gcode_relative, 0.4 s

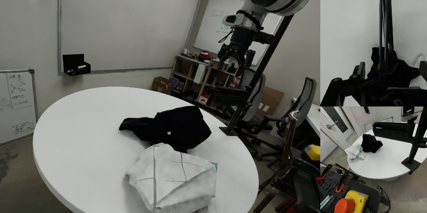R 512 -234 303, -1 0 -100, -86 50 1, 87. Camera 384 454 381, 44 -80 -41, -79 -56 26

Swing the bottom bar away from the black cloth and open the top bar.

G91 G1 X0.5 Y-0.2 Z-0.2
